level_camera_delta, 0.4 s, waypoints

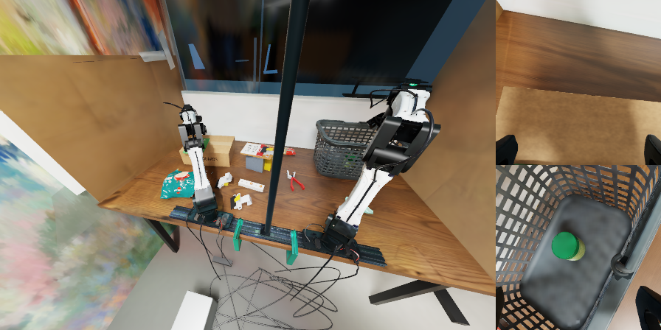R 615 296 593, 46 78 44, 29 33 -90, 94. L -355 473 957, 0 77 64, 100 1 -1, 89. Camera 621, 0 63 78, 100 0 0

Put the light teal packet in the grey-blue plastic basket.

R492527415512554525501 L500500500500500500501
